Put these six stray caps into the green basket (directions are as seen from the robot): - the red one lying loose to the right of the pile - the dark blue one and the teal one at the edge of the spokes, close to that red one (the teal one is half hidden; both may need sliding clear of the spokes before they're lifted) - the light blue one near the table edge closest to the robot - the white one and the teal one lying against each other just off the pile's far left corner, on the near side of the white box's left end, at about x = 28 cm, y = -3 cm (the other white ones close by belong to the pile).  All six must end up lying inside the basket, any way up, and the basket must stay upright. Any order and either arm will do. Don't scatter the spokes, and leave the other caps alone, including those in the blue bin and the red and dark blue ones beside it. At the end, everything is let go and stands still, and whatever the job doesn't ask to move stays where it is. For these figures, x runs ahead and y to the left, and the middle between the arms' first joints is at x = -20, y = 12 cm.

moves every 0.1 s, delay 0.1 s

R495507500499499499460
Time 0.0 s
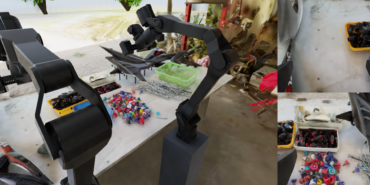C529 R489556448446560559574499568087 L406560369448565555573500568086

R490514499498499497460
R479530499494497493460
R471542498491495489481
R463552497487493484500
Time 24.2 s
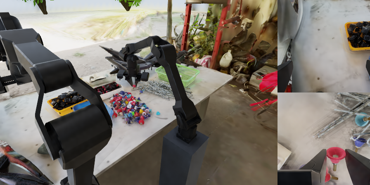C529 R493616480505598521597500477018 L406560369448565555573500568086

R501495501
R500497500
hold
hold
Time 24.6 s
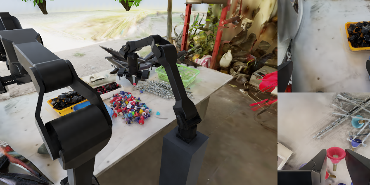C529 R493615481505598521597500477018 L406560369448565555573500568086

hold
R504494502501501500490
R507487505
R518475512503503500490
R527466517505505499490
R540463526508508498490
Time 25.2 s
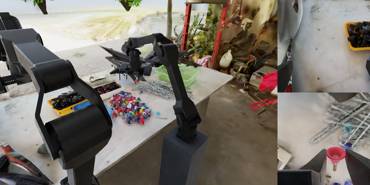C529 R499606485506597524596501473018 L406560369448565555573500568086

R550465532509510498490
R557476536511511498490
R559484538512512498490
R561493539512512497490
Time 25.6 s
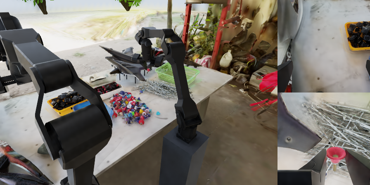C529 R521596499513592536591503459018 L406560369448565555573500568086

R562497540512513497490
R562500539512512497490
R561500539512512498490
R560502538510510498490
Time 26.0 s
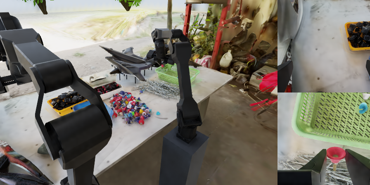C529 R545595515524585548584508446018 L406560369448565555573500568086

R559503538509509498490
R549513533506506499490
R539522529504504499490
R525532524
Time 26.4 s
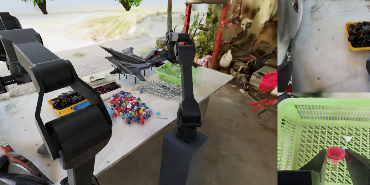C529 R566600528530580553578512438018 L406560369448565555573500568086

R519538520
R513535514
R508531510
R504520507
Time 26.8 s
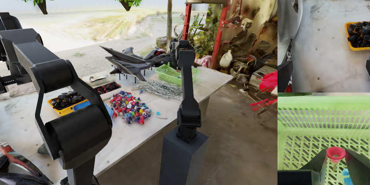C529 R571613534530579553578512438018 L406560369448565555573500568086

R502514505
R501505502500500500514
R500500501500500500514
R500499501500500500513
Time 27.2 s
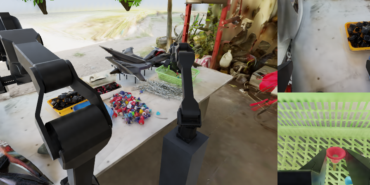C529 R572618535530579553578511438026 L406560369448565555573500568086

hold
hold
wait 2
R498492497
R497485494
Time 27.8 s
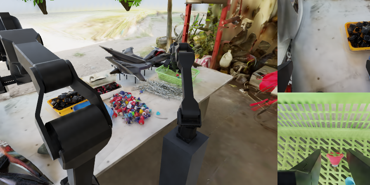C529 R572617535530579553578511438030 L406560369448565555573500568086

R490469487
R485457481
R470459468498499501483
R458467459497498501483
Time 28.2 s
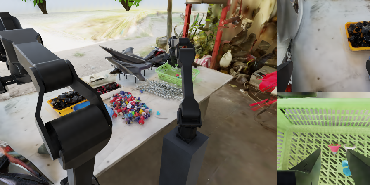C529 R566602527530580553578511439019 L406560369448565555573500568086

R447486453493496502494
R442497452492494502508
R441502451490493503500
R442502450489493503500
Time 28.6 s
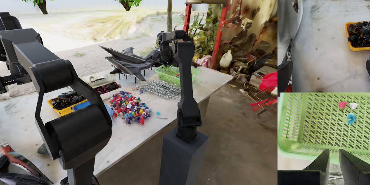C529 R543599508524586546583507444012 L406560369448565555573500568086

R442503450489493503500
R442503451489493503500
R443511452489493503500
R445517454489493503500
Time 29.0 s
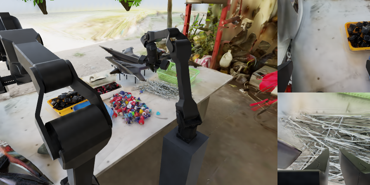C529 R522599491517592536587503451012 L406560369448565555573500568086

R454525461491494503500
R462530468493495502500
R473530477496497501500
R480528484497498501500
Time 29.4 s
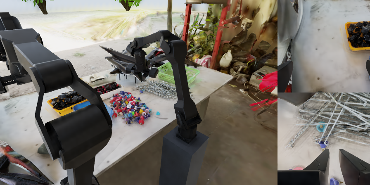C529 R504611475512596526591500458012 L406560369448565555573500568086

R488519491
R494514494
R497506498
R499502500
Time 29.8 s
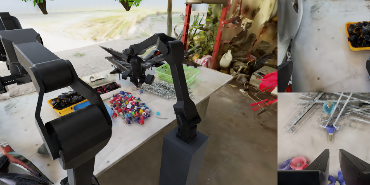C529 R500617472511596524591500459012 L406560369448565555573500568086

hold
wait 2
R501507502499501500500
R502514504
R503519505
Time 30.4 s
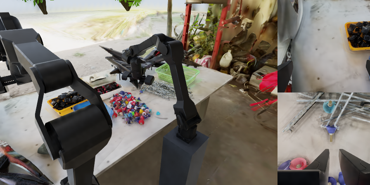C529 R501618473511596524591500458012 L406560369448565555573500568086

R502520505500501500500
R501519505
R501518505
R501512503
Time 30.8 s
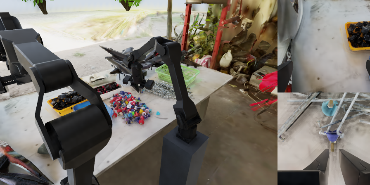C529 R501626475511597523590500457012 L406560369448565555573500568086

R501508501
R501503501500500500488
R500501500500500500488
hold
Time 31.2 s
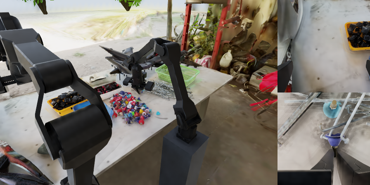C529 R501628475511596524590501457002 L406560369448565555573500568086

R502501500
R502501500
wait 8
R498499495
R497496491
R498487491
R497476495
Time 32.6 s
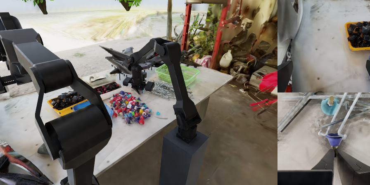C529 R502627472512597523590498457002 L406560369448565555573500568086

R499471500
R502472504
R503480504
R501486503
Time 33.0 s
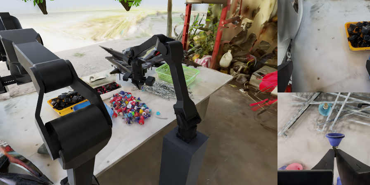C529 R502618473512597523590499456002 L406560369448565555573500568086

R499493501
R498496501
R498498501
R498497501
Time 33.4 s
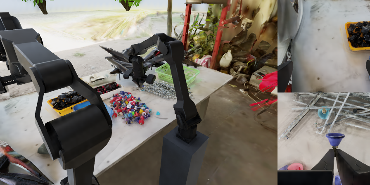C529 R503616474512597523590499456002 L406560369448565555573500568086

R498497501
R498498500
R498498501
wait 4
R503493502
R507486505501501500499
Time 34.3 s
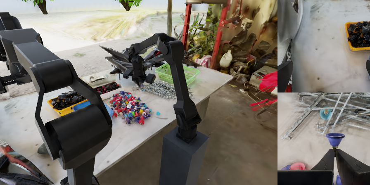C529 R502615474511597524590500457002 L406560369448565555573500568086

R517473514503502499499
R525464521504503499499
R539461531506505498499
R548464538507507498499
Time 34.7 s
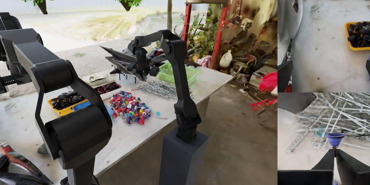C529 R512602482513595528588502453002 L406560369448565555573500568086

R555475543509508498499
R558485545509509498499
R558495546509508498499
R559498547509508498499
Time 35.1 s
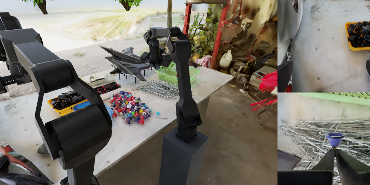C529 R535595500520591537582506443002 L406560369448565555573500568086

R557503546508507498499
R555507544506506498499
R544519537504503498499
R534527531
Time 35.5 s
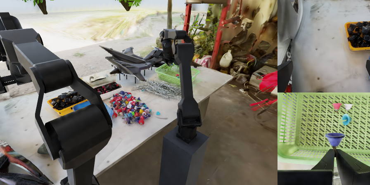C529 R556598517525586544577509437002 L406560369448565555573500568086

R521538524
R516542518
R510540513
R506535510
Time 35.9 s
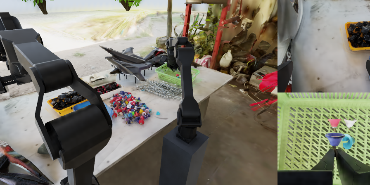C529 R563614525525586544578509438002 L406560369448565555573500568086

R504523506
R503517503
R501508502500501500514
R501503501500501500511
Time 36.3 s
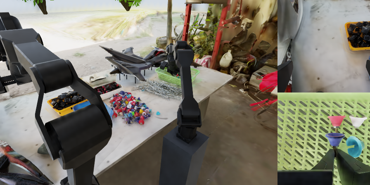C529 R564621527525586544578509438002 L406560369448565555573500568086

R500501500500500500509
R500500500500500500495
hold
hold
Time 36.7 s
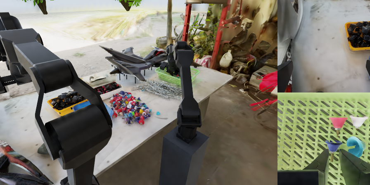C529 R564621527525586544578509438012 L406560369448565555573500568086

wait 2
R499493497
R497486495
R494470490
R490457486
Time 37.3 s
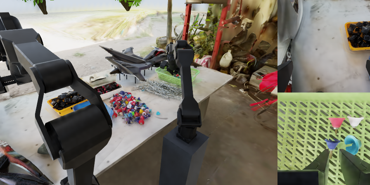C529 R563616525525586544578509438012 L406560369448565555573500568086

R477453477499500500500
R464456470
R449475463496501501500
R442491461494501502500
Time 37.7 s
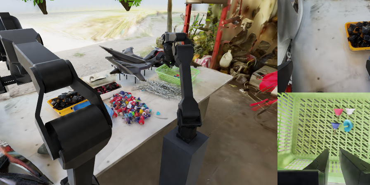C529 R550599514525587542578508437012 L406560369448565555573500568086

R439503460492501503500
R439505460492501503500
R442510462492501503500
R443515463492501502500
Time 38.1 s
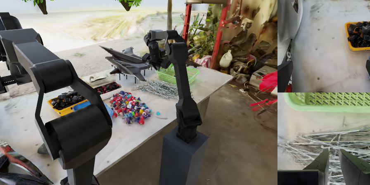C529 R525600498522592532576504436012 L406560369448565555573500568086

R452521468493501502500
R460526473494501502500
R472526481496500501500
R478523486498500501500
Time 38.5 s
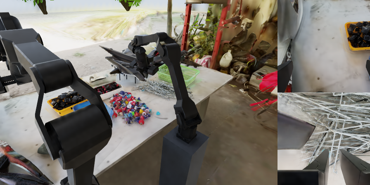C529 R508609487521595524576500435012 L406560369448565555573500568086

R487518491
R492512495
R497505499
R499502499
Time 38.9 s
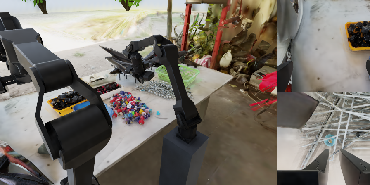C529 R505614485520595524576500435012 L406560369448565555573500568086

hold
hold
hold
hold
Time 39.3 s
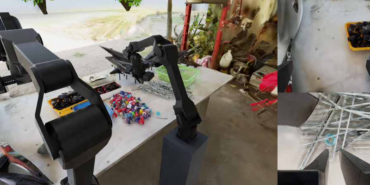C529 R505615484520595524576500435012 L406560369448565555573500568086

R501506502
R502513504
R503517506
R503517506
R502514504
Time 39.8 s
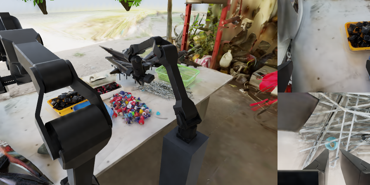C529 R506620486520595524576500434012 L406560369448565555573500568086

R502511502
R501506501499500500488
R500502500499500500488
hold
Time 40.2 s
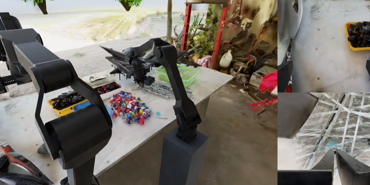C529 R506623487520595523575500434002 L406560369448565555573500568086

hold
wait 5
R496499500
R493498499
R492493498
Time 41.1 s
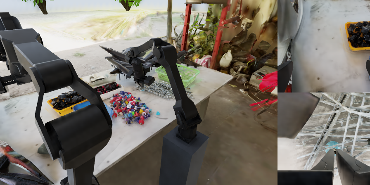C529 R505622487520595523576500435002 L406560369448565555573500568086

R494490498
R497485499
R499481500
R502479502
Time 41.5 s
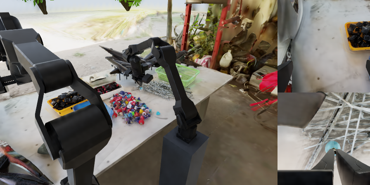C529 R503617486520595523576500435002 L406560369448565555573500568086

R504479503
R505483503
R504488502
R501495500
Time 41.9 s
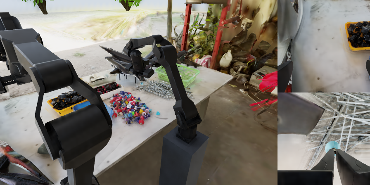C529 R505610488520595523575500434002 L406560369448565555573500568086

hold
hold
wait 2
R505494502
R511489504
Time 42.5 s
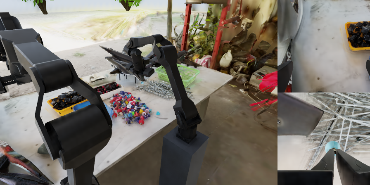C529 R505609488520595523575500434002 L406560369448565555573500568086

R524479509502500499499
R534473513
R551472518503499499499
R562475522504499499499
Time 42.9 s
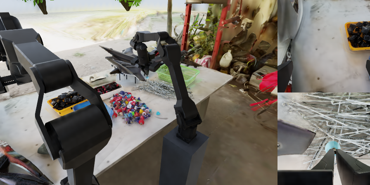C529 R516601492521595525576501434002 L406560369448565555573500568086

R567484524505499499499
R568492524505500498499
R568498524505499498499
R569500525505499499499
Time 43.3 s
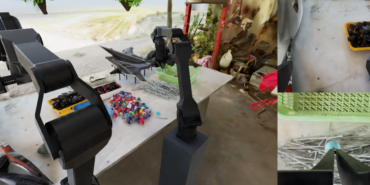C529 R546595503522592532576504435002 L406560369448565555573500568086

R568501525505499499499
R568501524504500499499
R558510523503499499499
R549519523
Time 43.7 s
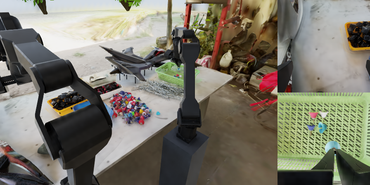C529 R569596511523590537577507436002 L406560369448565555573500568086

R534529521
R526535518
R515535514
R509531511
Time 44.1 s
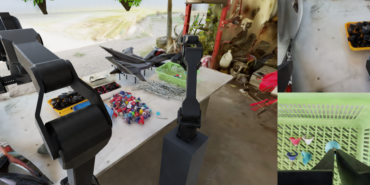C529 R583610519522590538577508437002 L406560369448565555573500568086

R505522507
R503516504
R501507502500500500533
R500502501500500500533
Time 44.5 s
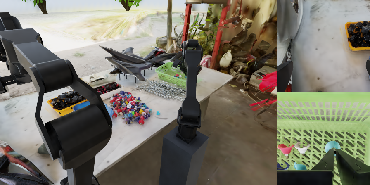C529 R585617521522590538577508437009 L406560369448565555573500568086

R500501500500500500525
hold
hold
hold
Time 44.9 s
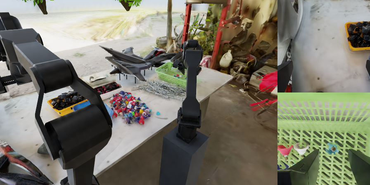C529 R585617521522590538577508437033 L406560369448565555573500568086

hold
R499493497
R497486495
R492473487
R487463481
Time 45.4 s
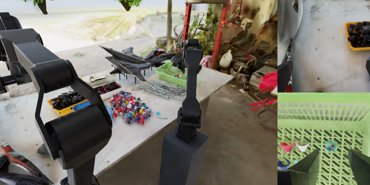C529 R583612519522590538577508437033 L406560369448565555573500568086

R478463465499497500500
R471468453497494500500
R465483444495488499500
R463495440493484499500
